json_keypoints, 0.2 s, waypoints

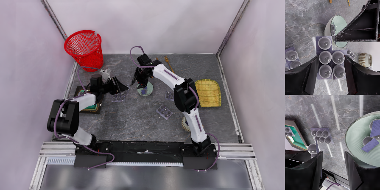R 389 65 100, 20 48 -85, -19 -83 -52, 45. L 355 134 113, 58 -70 -41, -20 -62 76, 50. Camera -170 -23 956, 49 4 -87, 2 -100 -4
{"right": {"points": [365.5, 6.7, 202.2, 395.1, 91.9, 116.6, 382.8, 37.6, 83.0]}, "left": {"points": [285.5, 218.3, 162.8, 347.9, 112.5, 139.8, 362.1, 155.4, 86.7]}}

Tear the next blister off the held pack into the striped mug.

{"right": {"points": [363.5, 22.3, 226.8, 393.8, 118.8, 154.5, 383.9, 68.8, 113.3]}, "left": {"points": [288.3, 217.9, 164.4, 351.4, 114.1, 139.1, 364.4, 152.7, 91.3]}}
